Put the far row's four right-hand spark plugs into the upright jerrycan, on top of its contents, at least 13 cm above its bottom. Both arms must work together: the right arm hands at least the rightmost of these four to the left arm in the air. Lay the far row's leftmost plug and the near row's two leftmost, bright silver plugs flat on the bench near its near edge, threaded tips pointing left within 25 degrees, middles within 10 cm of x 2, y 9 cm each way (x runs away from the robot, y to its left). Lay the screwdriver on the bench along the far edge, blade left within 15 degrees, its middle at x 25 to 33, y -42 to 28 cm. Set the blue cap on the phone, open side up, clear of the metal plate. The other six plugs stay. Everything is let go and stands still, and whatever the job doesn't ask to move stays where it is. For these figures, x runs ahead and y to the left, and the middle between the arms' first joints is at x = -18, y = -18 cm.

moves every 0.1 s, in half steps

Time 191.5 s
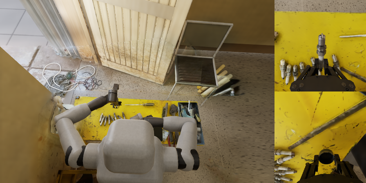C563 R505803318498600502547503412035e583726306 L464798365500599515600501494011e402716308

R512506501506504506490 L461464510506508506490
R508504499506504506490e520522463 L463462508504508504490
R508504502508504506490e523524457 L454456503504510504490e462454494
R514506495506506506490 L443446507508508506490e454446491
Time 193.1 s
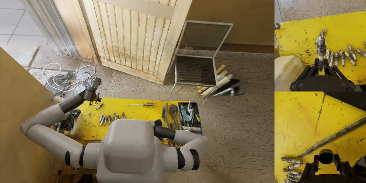C563 R515806321485597520536524410035e598732282 L429767363491596527598514483011e379691291

R512502503 L465468490e482468471
R514504501 L465470488504498502490e482468469
R516502505502502502490 L453464479
R522504507504504502490e514502465 L443458476504496502490
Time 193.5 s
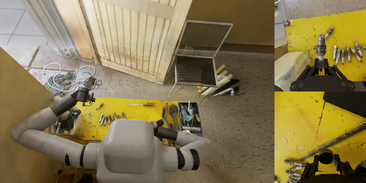C563 R518806323484596522534527410035e601731279 L420760359490595529598515484011e374684283

R522504503e512502463 L443458474504494502490
R526506502502502502490 L446458471504494502490
R522504505 L457468477
R524504503 L459472475502494500490
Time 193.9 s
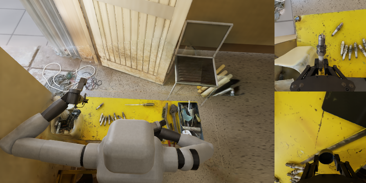C563 R522807324484596524533528410035e603731274 L410753354487595530598517488011e372680272

R526502508 L454470471502492500490
R532504508e511494477 L446466465502490502490
R532504508498498498490e510498475 L448468463500490502490
R534504506 L448472459500490502490
